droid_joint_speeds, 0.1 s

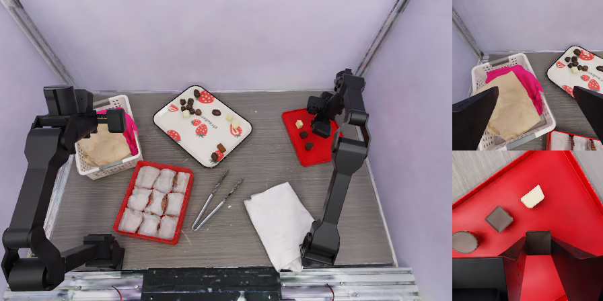R joints -16 143 124 -70 -15 -86, 478 -397 39, 8 24 -97, 94 -34 0, 23. L joints 0 70 74 -44 -1 1, 353 309 284, 76 2 -65, 0 -100 -3, 86. Camera -115 -48 920, 48 0 -88, -1 -100 0

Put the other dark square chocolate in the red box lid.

[0.00, 0.01, -0.14, 0.17, 0.00, 0.01, 0.82, 0.00, 0.00, 0.00, 0.00, 0.00, 0.00, 0.00]
